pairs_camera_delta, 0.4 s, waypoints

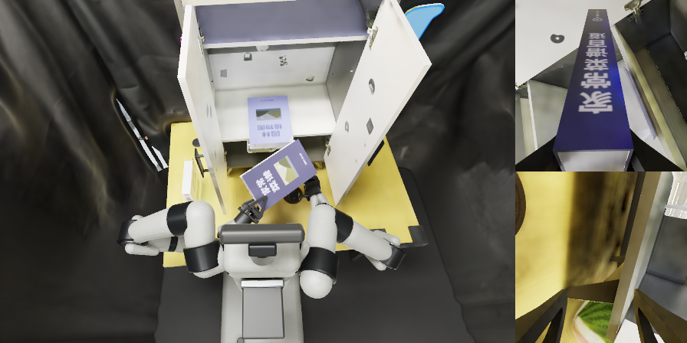R 230 37 1337, -18 -55 82, -21 -79 -58, 56. L 20 100 1071, 67 -71 23, -32 1 95, 34. Camera 1321, -1 -48 -88

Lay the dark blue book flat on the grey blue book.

R: grip=+1 | L: position x=+52 y=-98 z=-2 rotation rx=-1.5 ry=+7.9 rz=-26.2 grip=-34
